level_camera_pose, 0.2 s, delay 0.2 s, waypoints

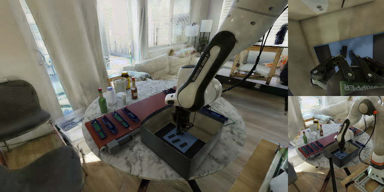R 177 487 523, 0 100 0, 47 0 -88, 25. Camera 510, -1 46 89, 100 3 0
R544622381500600500547500412025

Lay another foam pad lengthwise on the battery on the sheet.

R544623381500600500547500412026
